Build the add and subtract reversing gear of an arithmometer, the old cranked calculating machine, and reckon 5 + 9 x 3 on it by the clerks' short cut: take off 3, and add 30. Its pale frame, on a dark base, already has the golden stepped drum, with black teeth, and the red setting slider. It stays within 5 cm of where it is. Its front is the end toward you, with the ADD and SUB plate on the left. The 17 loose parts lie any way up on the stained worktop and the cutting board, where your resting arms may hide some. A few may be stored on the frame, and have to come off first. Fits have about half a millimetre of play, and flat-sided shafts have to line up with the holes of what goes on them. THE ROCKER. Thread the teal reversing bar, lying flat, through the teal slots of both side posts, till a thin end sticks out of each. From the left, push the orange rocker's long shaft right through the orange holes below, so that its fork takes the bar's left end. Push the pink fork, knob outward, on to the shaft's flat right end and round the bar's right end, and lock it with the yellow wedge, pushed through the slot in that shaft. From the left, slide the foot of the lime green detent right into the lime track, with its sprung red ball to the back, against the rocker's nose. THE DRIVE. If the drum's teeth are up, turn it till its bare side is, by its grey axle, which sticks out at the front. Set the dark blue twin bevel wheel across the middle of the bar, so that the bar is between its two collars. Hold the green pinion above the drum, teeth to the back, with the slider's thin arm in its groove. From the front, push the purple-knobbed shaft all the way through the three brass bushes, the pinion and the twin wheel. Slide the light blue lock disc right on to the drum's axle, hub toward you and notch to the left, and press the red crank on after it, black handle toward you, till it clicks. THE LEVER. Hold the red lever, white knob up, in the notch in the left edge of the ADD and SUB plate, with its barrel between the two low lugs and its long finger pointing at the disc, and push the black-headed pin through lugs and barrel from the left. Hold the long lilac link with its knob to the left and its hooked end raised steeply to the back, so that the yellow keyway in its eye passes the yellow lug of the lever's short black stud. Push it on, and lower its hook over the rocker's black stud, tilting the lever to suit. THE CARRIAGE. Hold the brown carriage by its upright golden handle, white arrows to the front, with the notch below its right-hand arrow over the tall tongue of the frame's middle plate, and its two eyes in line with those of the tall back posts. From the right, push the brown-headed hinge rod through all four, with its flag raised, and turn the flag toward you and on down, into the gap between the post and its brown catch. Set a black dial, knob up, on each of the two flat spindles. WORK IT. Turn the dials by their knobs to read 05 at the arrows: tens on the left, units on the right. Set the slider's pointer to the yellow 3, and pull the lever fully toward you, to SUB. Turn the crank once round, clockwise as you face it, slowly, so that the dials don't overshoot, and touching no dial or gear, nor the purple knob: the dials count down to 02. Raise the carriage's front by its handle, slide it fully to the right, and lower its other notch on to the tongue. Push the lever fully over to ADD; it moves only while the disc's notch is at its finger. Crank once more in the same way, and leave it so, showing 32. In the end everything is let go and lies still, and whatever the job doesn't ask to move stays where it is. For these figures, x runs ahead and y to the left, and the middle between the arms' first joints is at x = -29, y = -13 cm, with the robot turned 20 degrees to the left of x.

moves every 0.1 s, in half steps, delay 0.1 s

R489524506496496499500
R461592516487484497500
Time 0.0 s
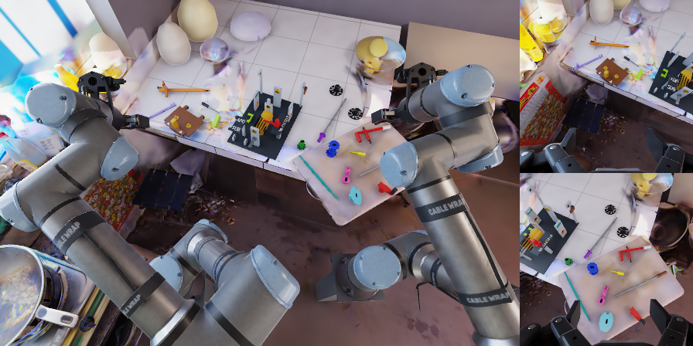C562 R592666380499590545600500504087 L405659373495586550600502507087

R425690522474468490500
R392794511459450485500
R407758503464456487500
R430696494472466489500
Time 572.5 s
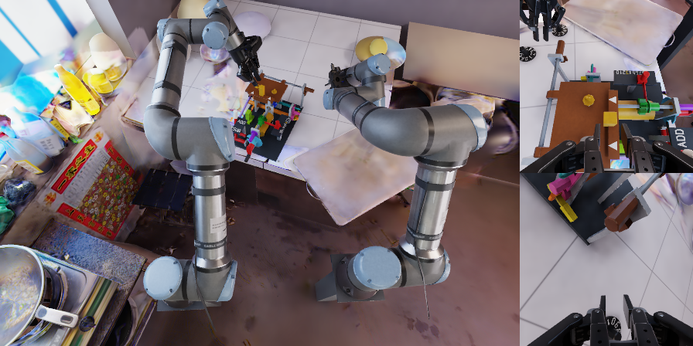C562 R573739486463582544476446580026 L494711467543588480457501409030

R523524531488490471500
R525524533488490471500
R524524530488490471500
R524524530488490471500
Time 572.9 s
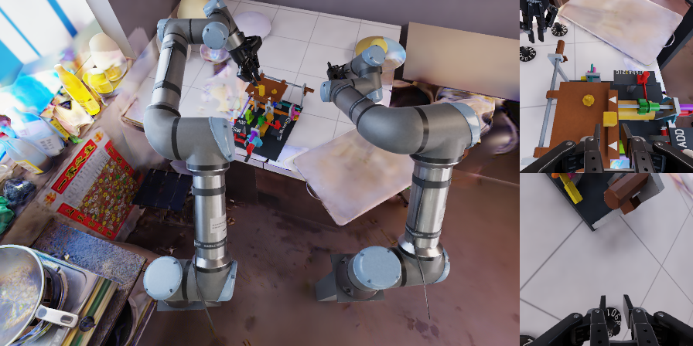C562 R576742489472588539467453582026 L494711467543588480457501409030

R524524530488490471500
R525524533487490470500
R523522531487490472500
R523522531488490471500
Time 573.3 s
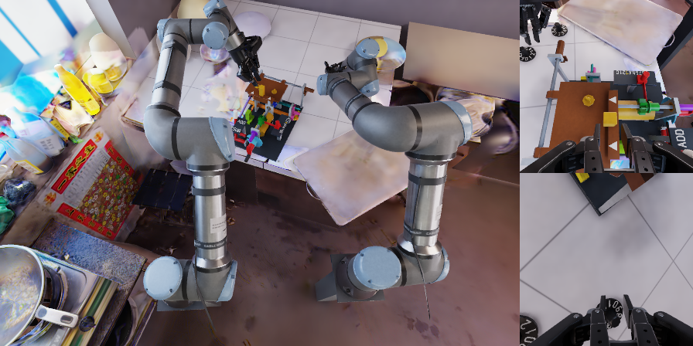C562 R579744493480592534459461582026 L495711467543588480457501409030

R523522531488490471500
R523522531488490471500
R523522531488490471500
R523522528489492474500
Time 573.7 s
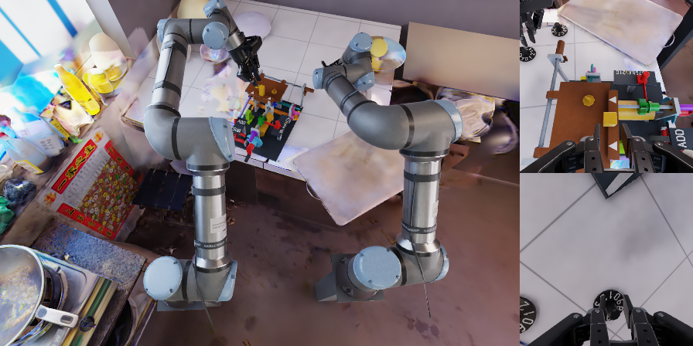C562 R583747497492596528451471582026 L495711467543588480457501409030

R520520526490492475500
R518518524490492478500
R515516522492492479500
R514516520492494482500
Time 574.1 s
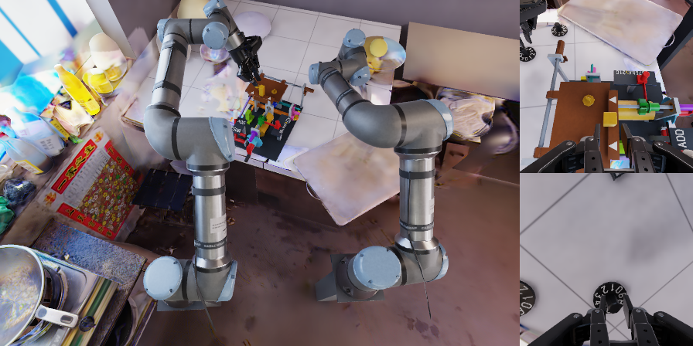C562 R585749500501597524446480582026 L495711467543588480457501409030

R514514518493494483500
R511512515494496486500
R509512514495496488500
R508510512495496488500
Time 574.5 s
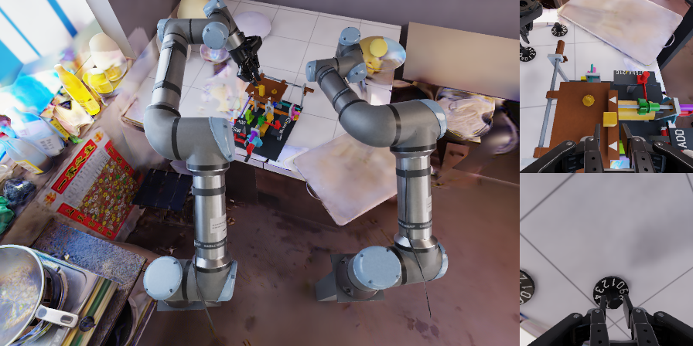C562 R587751502507597521443486581026 L495711467543588480457501409030

R506510511495496488500
R506510511495496490500
R505508510495496490500
R505508510497496492500
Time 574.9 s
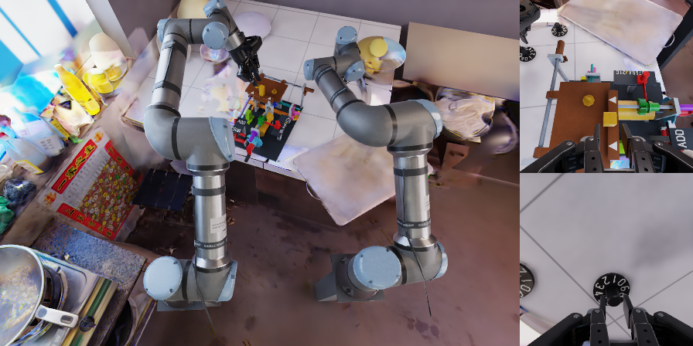C562 R588752504511597520441490580026 L495711467543588480457501409030

R505508507497496492500
R505506507498496493500
R505506507497498495500
R503506505497498495500
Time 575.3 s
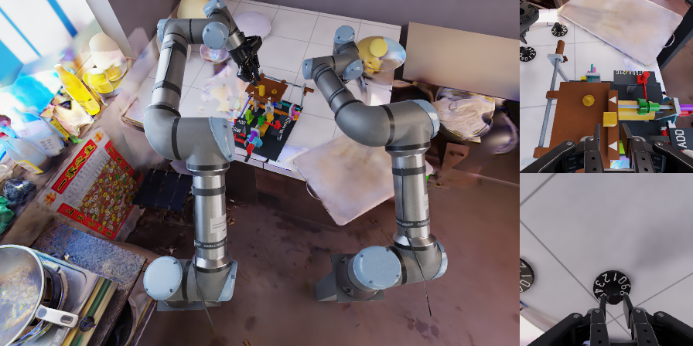C562 R589753505515597519440494580026 L495711467543588480457501409030

R502506507497498495500
R502506507497498495500
R502506507497498495500
R503506505497498495500
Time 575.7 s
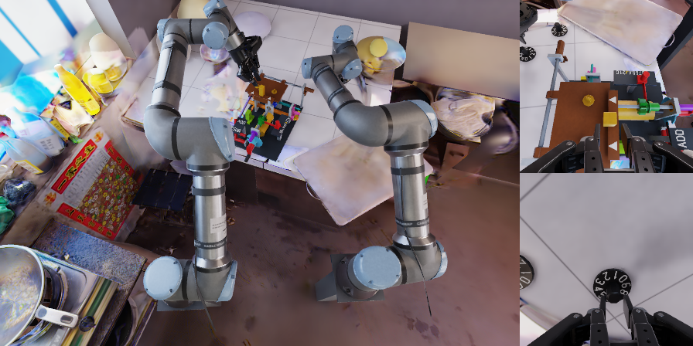C562 R590753506517597518439496579026 L495711467543588480457501409030

R503506505497498495500
R503506505497498495500
R503506505498498493500
R502506504498498496500
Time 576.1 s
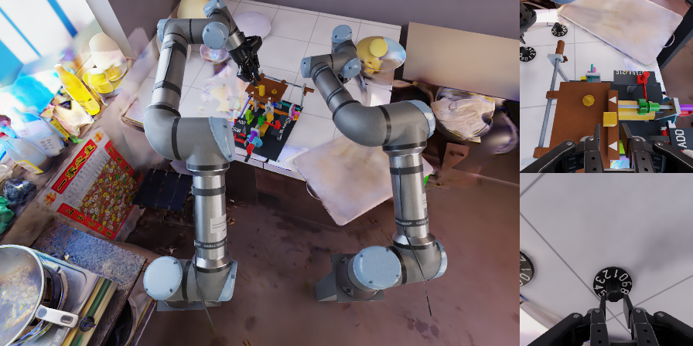C562 R590753506519597517439498579026 L495711467543588480457501409030

R500504503
R499504501
R499504501
hold
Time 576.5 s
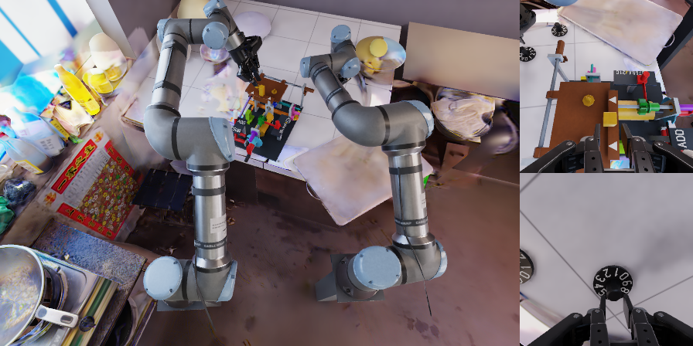C562 R591754507520597516438499579026 L495711467543588480457501409030

hold
hold
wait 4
R501510501500500500518
R504522504500500500518
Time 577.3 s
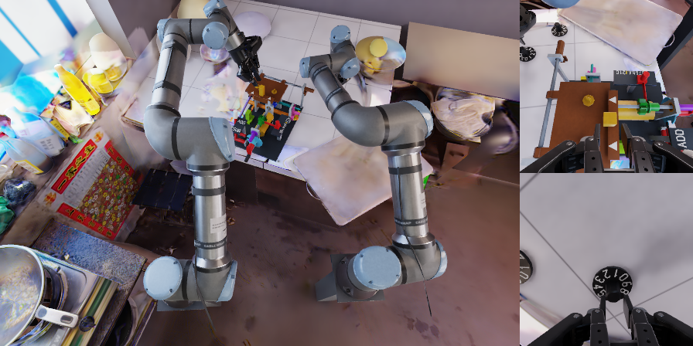C562 R591754507520597516438500579026 L495711467543588480457501409030

R506534505500500500518
R509538505500500500518
R510540506500500500509
R510540506
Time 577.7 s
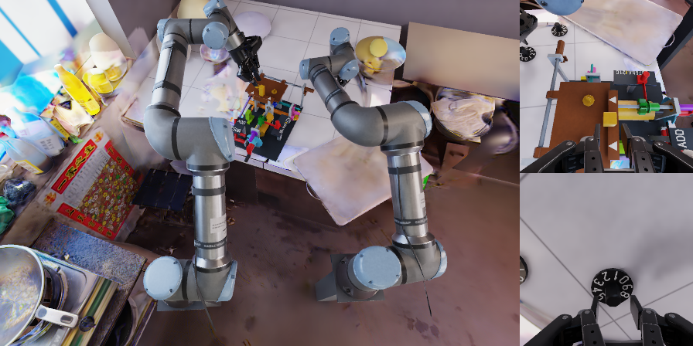C562 R591757507520597516438500579044 L495711467543588480457501409030

R509536505
R509534505
R509530505
R507526504
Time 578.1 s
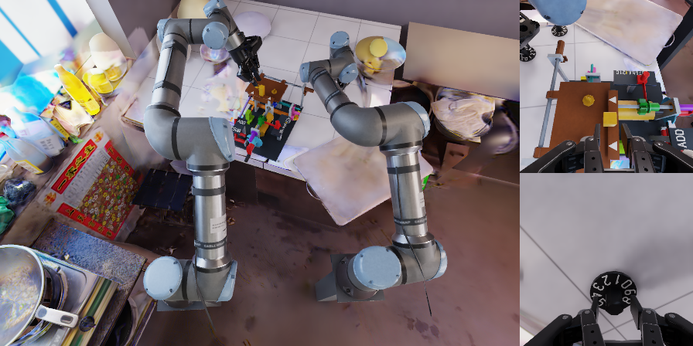C562 R592762508520597516438500578044 L495711467543588480457501409030

R506518502
R503512503
R503506503500502500460
R503504500500502500460
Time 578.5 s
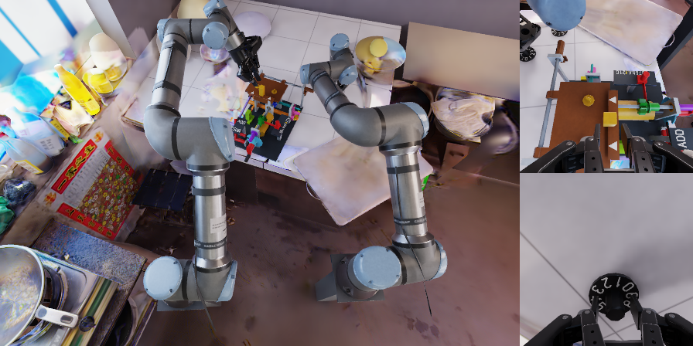C562 R592764508520597516438500578044 L495711467543588480457501409030

R501500501500502500460
R503500500
R503500500500500500465
R503500500500500500476
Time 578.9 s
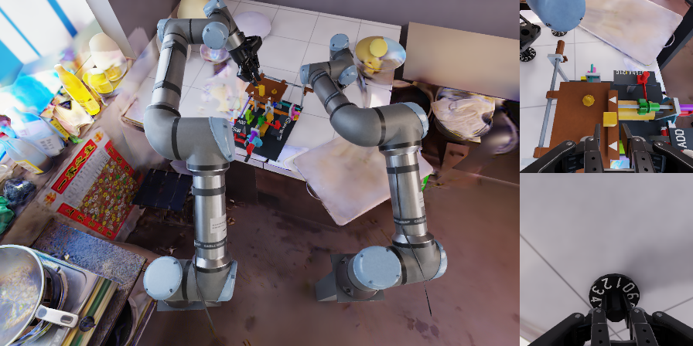C562 R592765508520597516438500579023 L495711467543588480457501409030

R503500500500500500477
R500500500500500500477
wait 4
R500488500
R500476500
R500470500
R499460501
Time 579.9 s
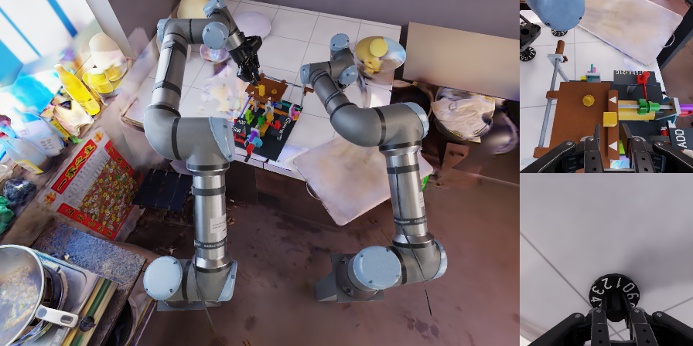C562 R593764508520597516439500579023 L495711467543588480457501409030

R499450501
R499452501
R499460501
R499470501
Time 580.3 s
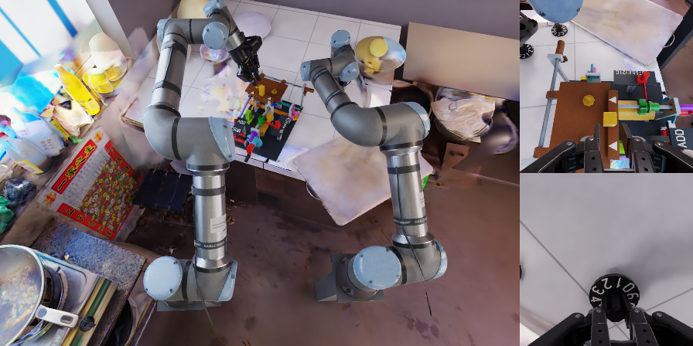C562 R593760508520597515439500579023 L495711467543588480457501409030

R499480501
R499486501
R499488501
R499490501
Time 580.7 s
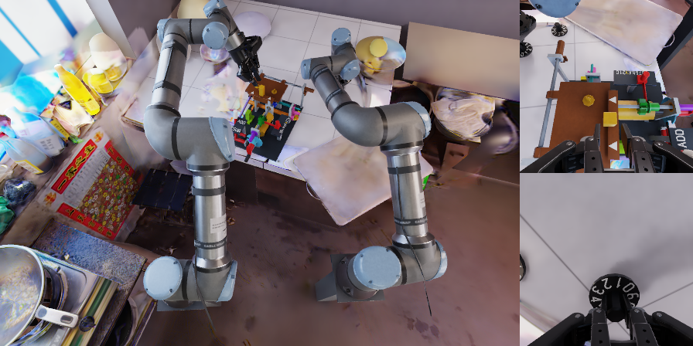C562 R593758508520597515439500579023 L495711467543588480457501409030

R499492501
R499496501
hold
hold
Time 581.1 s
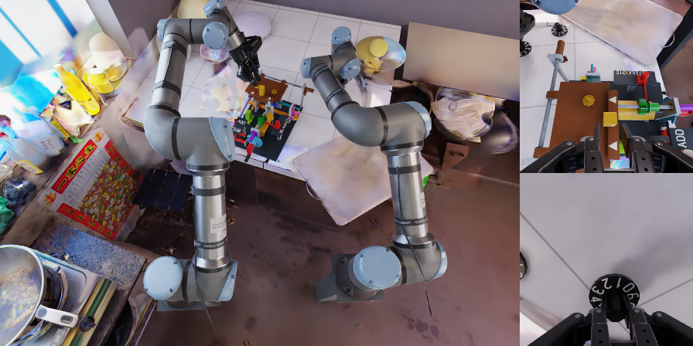C562 R593757508520597516439500579023 L495711467543588480457501409030

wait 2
L450498517500494500500
L340498548500476500500
L228498572500460500500
L252500563499464501500
L255500553499464501500
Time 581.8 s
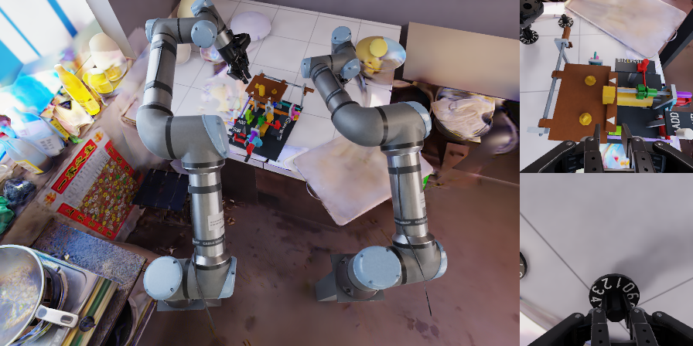C562 R593757509520597516439500579023 L480711471544588484465501407030

L332500533499476501500
L392504519500484500500
L438506509500492500500
L470506503
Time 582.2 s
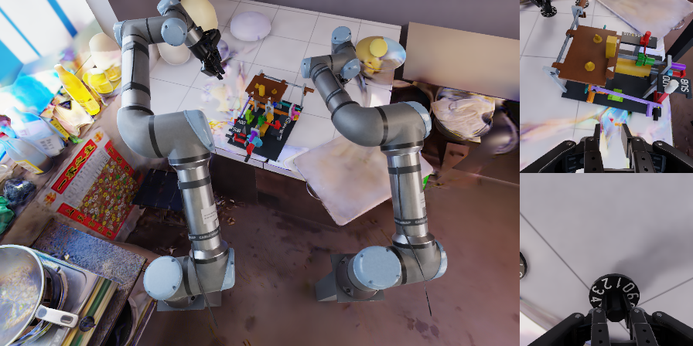C562 R593757509520597516439500579023 L457710476546588489476501403030

L486506501
L494504500
hold
hold
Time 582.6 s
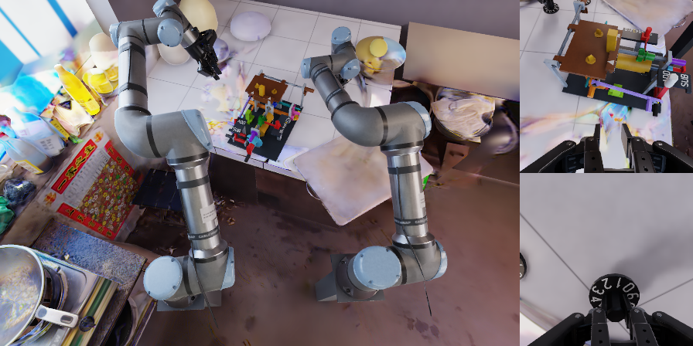C562 R593757508520597516439500579023 L454711477546588490477501403030

hold
R436450491500488500490
R295340460500462500490
R298342460500462500490
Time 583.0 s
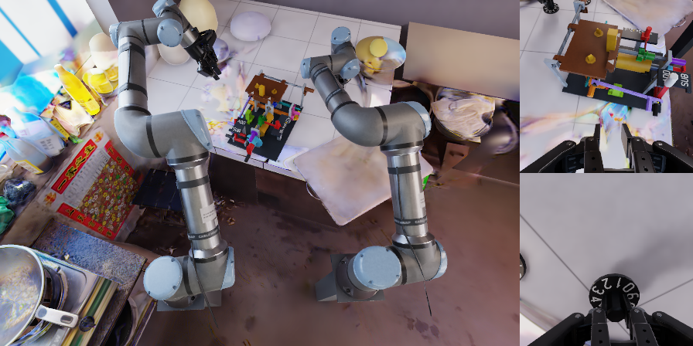C562 R590756508520597516438500578023 L454711477546588490477501403030

R326358464500468500490
R259302422500454500490
R310344433500464500490
R348374443500470500490
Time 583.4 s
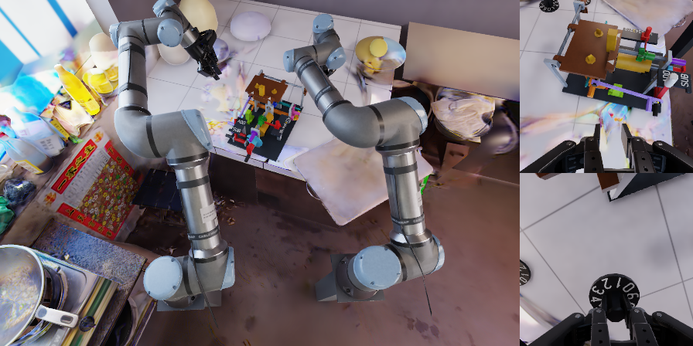C562 R569740504518597519428500569023 L454711477546588490477501403030

R349372433500468500490
R395410450500478500490
R424432462500484500490
R455456476500490500490
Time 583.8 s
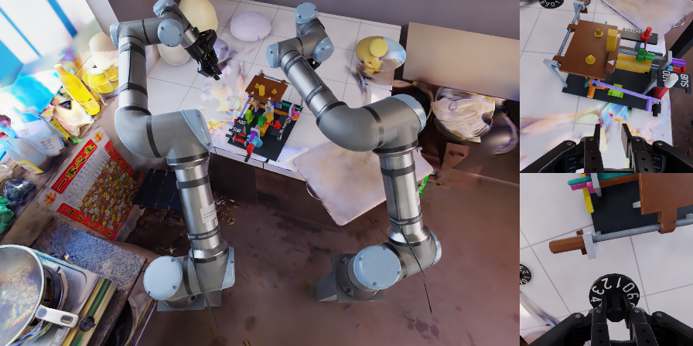C562 R547722496515597521418500557023 L454711477546588490477501403030

R478476486
R488486492
R494490495
R497494497
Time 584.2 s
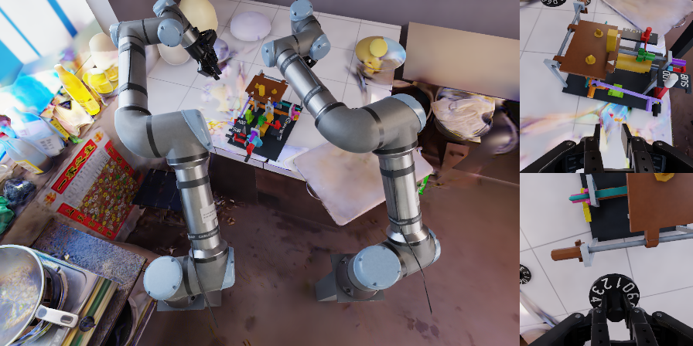C562 R543719494514597521416500555023 L454711477546588490477501403030

R501496499
hold
hold
hold
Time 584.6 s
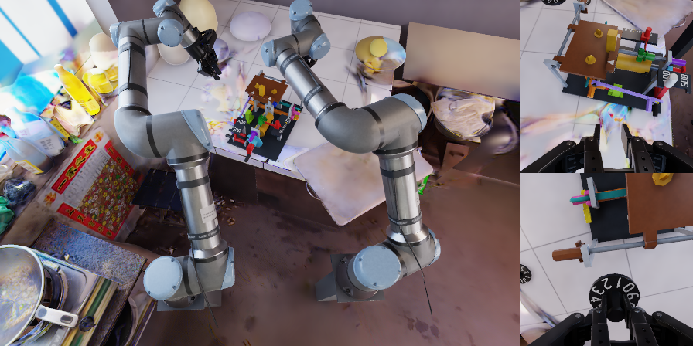C562 R543718493514597521416500554023 L454711477546588490477501403030

R437494490500488500490
R300476454500462500490
R302476455500464500490
R193458412500442500490
R256466425500454500490
R257464415500454500490
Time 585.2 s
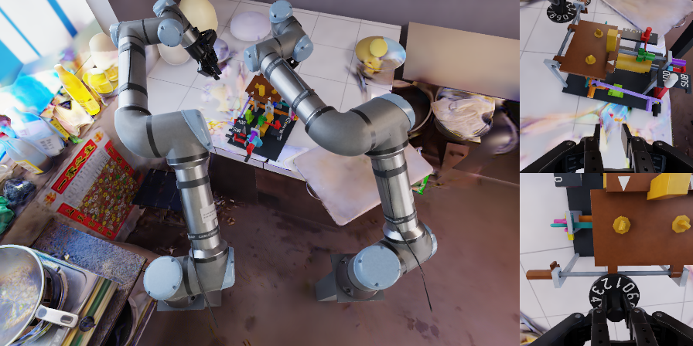C562 R519715488511597523409500541023 L454711477546588490477501403030

R329474437501466501490
R387482456501478501490
R435490474501488501490
R467494486501494499490
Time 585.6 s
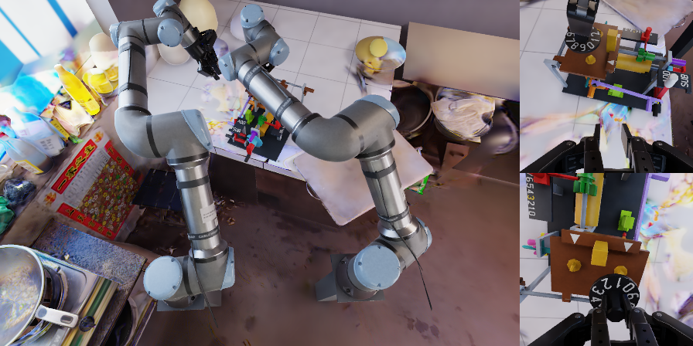C562 R497712480507597525404500526023 L454711477546588490477501403030

R484498494
R491500498
hold
hold
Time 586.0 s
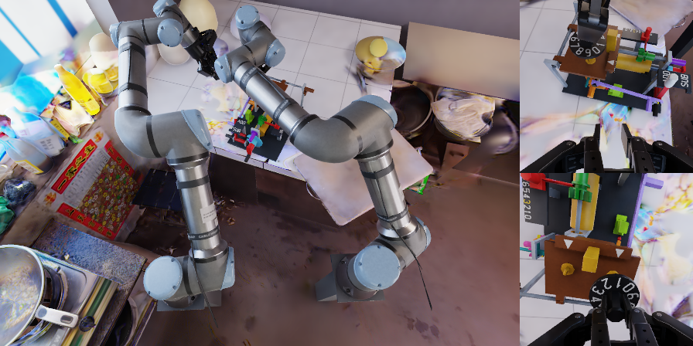C562 R494711478507597525403501524023 L454711477546588490477501403030

hold
R501504501
R503504500
R503504500
